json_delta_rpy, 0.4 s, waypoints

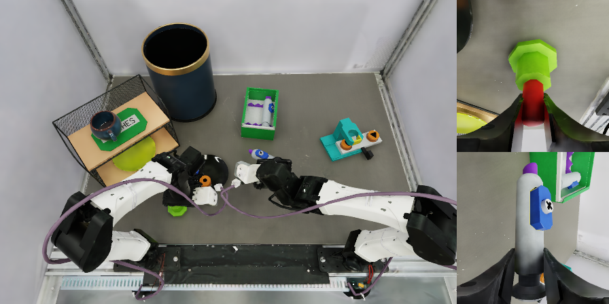R 259 -82 136, 77 26 -58, 63 -15 76, 32. L 168 232 64, 1 0 -100, -100 6 -1, 22. Camera -157 31 965, 48 3 -87, 1 -100 -3

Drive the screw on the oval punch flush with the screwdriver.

{"right": {"position": {"x": 27.5, "y": -1.3, "z": -39.0}, "rotation": {"roll": -4.1, "pitch": -11.1, "yaw": -14.8}, "grip": 0.00}, "left": {"grip": 0.00}}
